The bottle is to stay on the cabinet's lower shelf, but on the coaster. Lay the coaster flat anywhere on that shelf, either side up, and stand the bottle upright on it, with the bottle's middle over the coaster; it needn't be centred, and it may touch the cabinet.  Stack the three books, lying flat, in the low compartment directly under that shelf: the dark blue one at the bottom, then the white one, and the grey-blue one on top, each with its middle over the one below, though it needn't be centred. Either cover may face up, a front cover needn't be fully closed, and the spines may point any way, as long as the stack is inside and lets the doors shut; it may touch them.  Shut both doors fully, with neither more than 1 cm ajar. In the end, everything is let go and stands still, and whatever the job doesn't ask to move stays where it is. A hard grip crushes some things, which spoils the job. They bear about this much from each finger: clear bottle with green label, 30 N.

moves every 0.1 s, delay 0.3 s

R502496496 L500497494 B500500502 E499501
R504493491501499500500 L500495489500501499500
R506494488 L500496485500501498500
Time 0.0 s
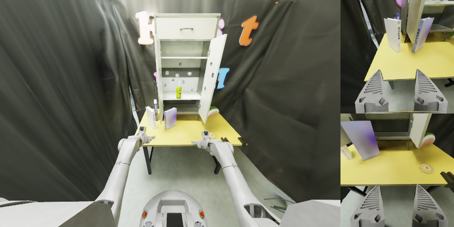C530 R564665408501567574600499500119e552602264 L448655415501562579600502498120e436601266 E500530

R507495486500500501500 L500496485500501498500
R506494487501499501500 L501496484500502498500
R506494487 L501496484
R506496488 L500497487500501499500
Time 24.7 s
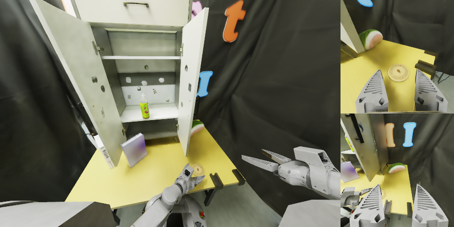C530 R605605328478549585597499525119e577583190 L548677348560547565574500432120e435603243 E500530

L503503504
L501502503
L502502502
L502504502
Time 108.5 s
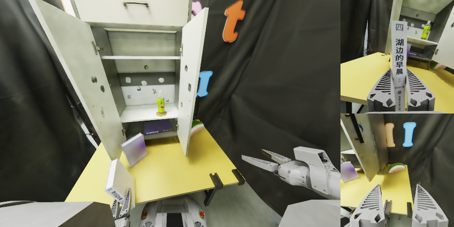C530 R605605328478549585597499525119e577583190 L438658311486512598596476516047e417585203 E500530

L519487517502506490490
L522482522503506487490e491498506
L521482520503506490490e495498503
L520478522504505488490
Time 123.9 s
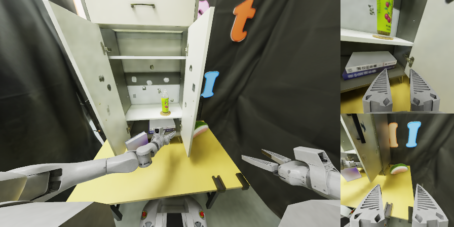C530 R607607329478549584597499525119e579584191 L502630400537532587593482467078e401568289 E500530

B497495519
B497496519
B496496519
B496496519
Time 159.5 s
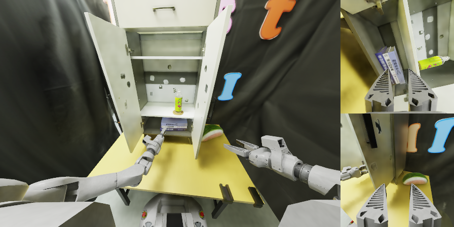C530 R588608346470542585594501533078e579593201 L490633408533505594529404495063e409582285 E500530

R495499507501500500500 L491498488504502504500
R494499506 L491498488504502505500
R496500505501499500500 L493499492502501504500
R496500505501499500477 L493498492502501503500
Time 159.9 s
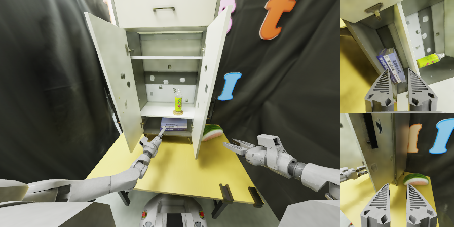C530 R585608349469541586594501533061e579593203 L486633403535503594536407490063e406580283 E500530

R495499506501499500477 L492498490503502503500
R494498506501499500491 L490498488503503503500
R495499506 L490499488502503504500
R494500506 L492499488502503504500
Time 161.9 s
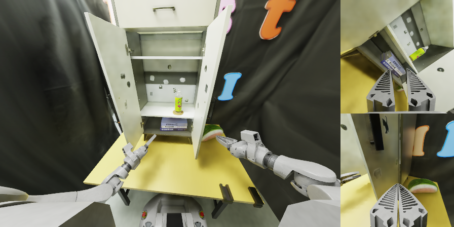C530 R572608360465536586593501537000e577597209 L469631384546498589551419472052e391570272 E500530

R491498506 L493499491502502502492
R488499506501500500500 L491499490502502502492
R486499506 L488499490502501502500
R487498507502499500500 L488499490502501502500
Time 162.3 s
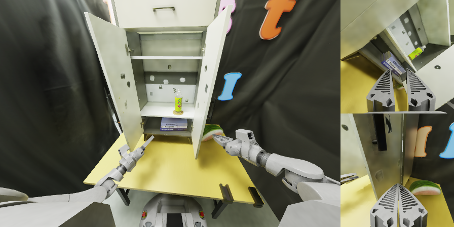C530 R568608362464535587593501538000e576598210 L465630380549497587552421468050e389568270 E500530

R487498507 L487499490502501503500
R487498507 L487499490502501503500
R490498505 L491499492
R496499503 L491499493502501502492
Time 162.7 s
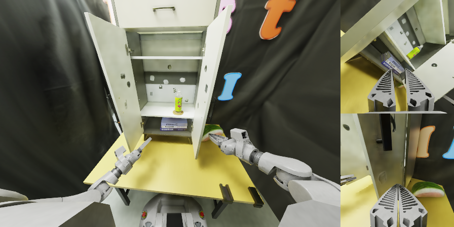C530 R562608365463534587592501539000e575599211 L461630375551496586554424465043e387566268 E500530

L489499492503501502492
L487499491503501502500e497498491
L487499491502501502500e496497490
L489503487501501502500
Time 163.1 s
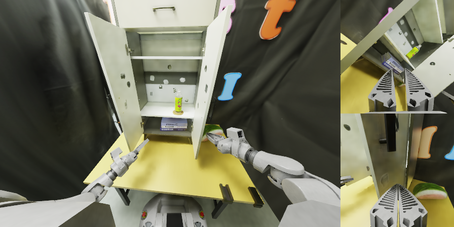C530 R559608366463533587592500539000e574599212 L457629372552495585556426461035e386564266 E500530

L490502487501501503500
L491499493
L491497494503501502491
L490496492504501502491
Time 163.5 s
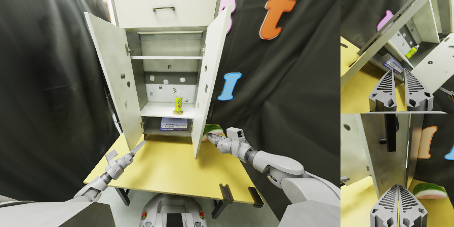C530 R559608366464533587592500539000e574599212 L452629368553495585558429460035e385563264 E500530

L486498493503500502500
L486498493503500502500
L486498493503500503500
L486498493503499503500
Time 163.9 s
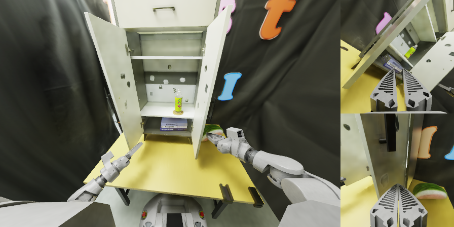C530 R559608366464533587592500539000e574599212 L449628365554493584559432456025e384563263 E500530

L489498495502499502500
L488498495503500502490
L486497495504500503490
L485498495504499504495
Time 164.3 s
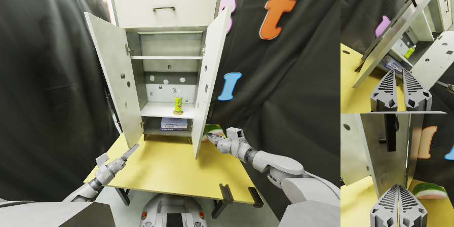C530 R559608366464533587592500539000e574599212 L444628362554492584561436454025e384562262 E500530

L485498495503499503500e499501492
L484497495503499503500e499501491
L488504488502500503500
L493502492502500503500
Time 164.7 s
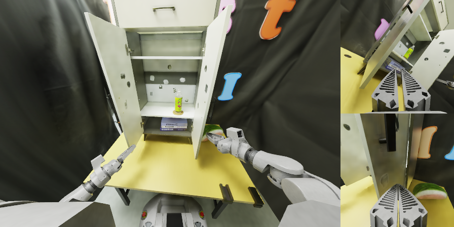C530 R559608366464533587592500539000e574599212 L439626361554490583564441451015e384562261 E500530

L490499498503499503492
L486497499504499504492
L484497499504499505500
L484497499504499505500
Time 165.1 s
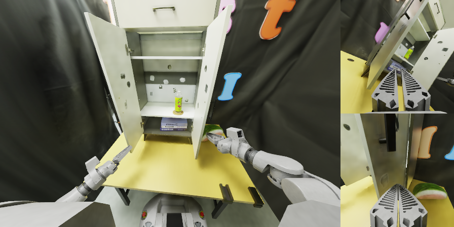C530 R559608366464533587592500539000e574599212 L434626358554489584567446450009e383562258 E500530

L484497499504499504500
L484497500504498504500
L489498500503499503500
L490498503503499503496
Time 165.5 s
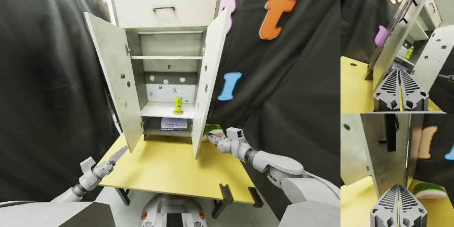C530 R559608366464533587592500539000e574599212 L429625357554488583571453448003e384563258 E500530

L487497505503499505500e501503494
L486495507504499506500e501503494
L487506501502499505500
L487502503503499505500
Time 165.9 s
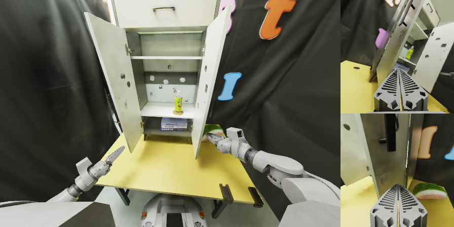C530 R559608366464533587592500539000e574599212 L424622359553486584574461446000e384563257 E500530

L489497505503499505500
L491495509503500505500
L491495512504500505500
L491494513504500506500
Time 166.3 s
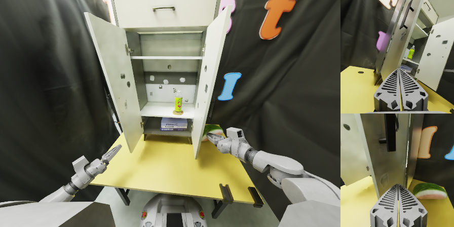C530 R559608366464533587592500539000e574599212 L419625359553488584578466447000e384564256 E500530

L492494513503500506500
L490494514503500506500
L490495513503500506500e502504501
L494496514503501505500e502503501
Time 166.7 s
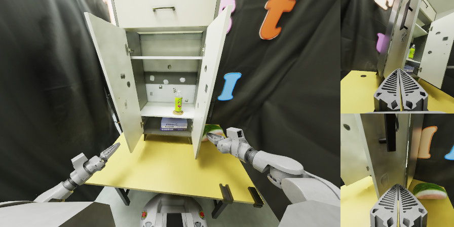C530 R559608366464533587592500539000e574599212 L415623363553489584580475446000e385565258 E500530

L496502511500501505500
L498497514501501505500
L496494516501501505500
L496496515501501505500
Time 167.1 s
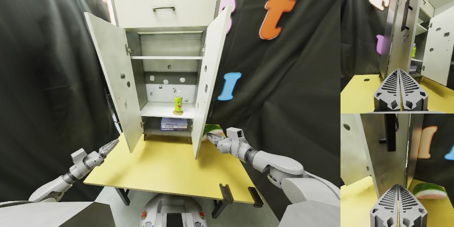C530 R559608366464533587592500539000e574599212 L412622368555490583581483444000e385565259 E500530

L496496513501500505500
L497496512501500504500
L499497508
L501497507500501502500
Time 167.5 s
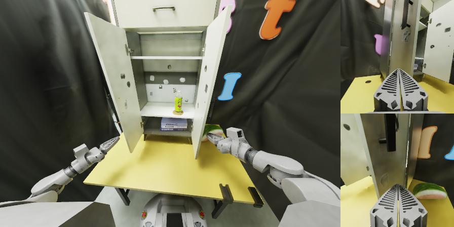C530 R559608366464533587592500539000e574599212 L411621374556493582582491443000e385564262 E500530

L504498507500501502500
L504497508500501502500
L505497507500501502500
L505497506500501502500e498496497
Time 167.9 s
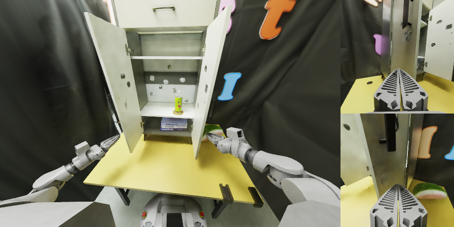C530 R559608366464533587592500539000e574599212 L411620376557495582582494443000e385563263 E500530

L504497505e498497496
L504502502498500501500
L505502503499500502500
L503499503
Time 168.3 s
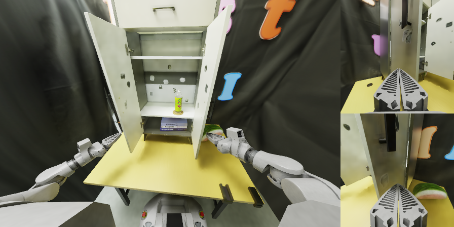C530 R559608366464533587592500539000e574599212 L412618379558496581581497442000e384562264 E500530

L503499503500501501500
L504497505
L503498505500501502500
L503498505
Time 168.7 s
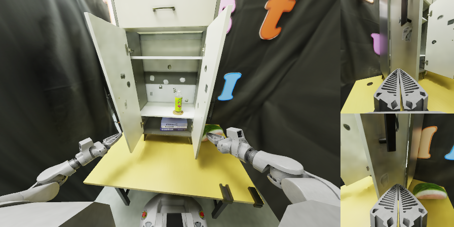C530 R559608366464533587592500539000e574599212 L414618380558498581581498442000e384561263 E500530

L503498505499501502500
L504498504
L503498504e499499497
L503499503e500502496
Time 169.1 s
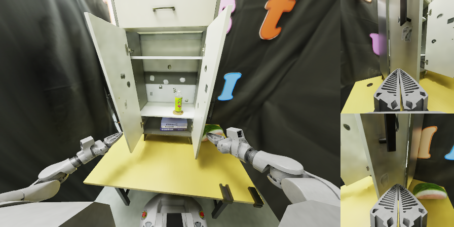C530 R559608366464533587592500539000e574599212 L415618381559499581581499441000e384560264 E500530

L502504500
L501504499
hold
hold
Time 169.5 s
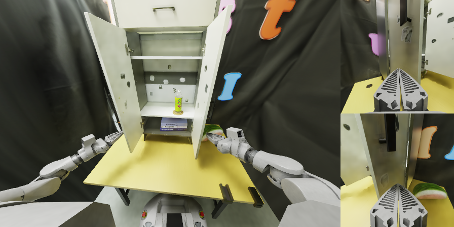C530 R559608366464533587592500539000e574599212 L416617382559500580580500441000e383559263 E500530

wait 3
R494500501 L506499500500500501500
R489500501 L511498499
R487498502501501501500 L514496498
R487498502 L515497498
R491498501 L510497498
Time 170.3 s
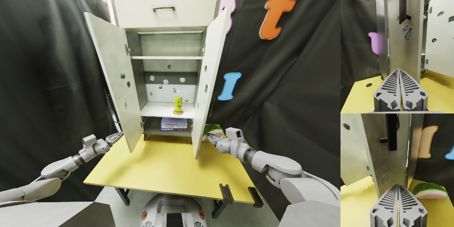C530 R558608366464533587592500539000e574599212 L417617383559501581581500441000e383559263 E500530

R492498501 L510498498500499501500
R489498502 L513498498
R487498502501501500500 L516498497
R488498502 L515498498500499500500e498499491
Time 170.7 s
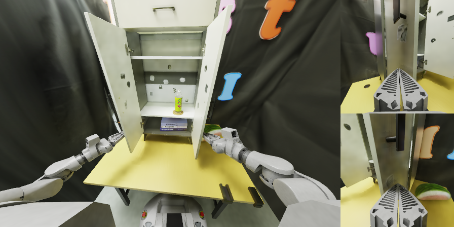C530 R553608367464533587593501538000e572600212 L422616383558501581581501442000e382556262 E500530

R487498502500501500500 L515499498e499500489
R487498502 L516507493498499499500
R488498502501501500500 L515505495
R488498502 L514500498500499500500
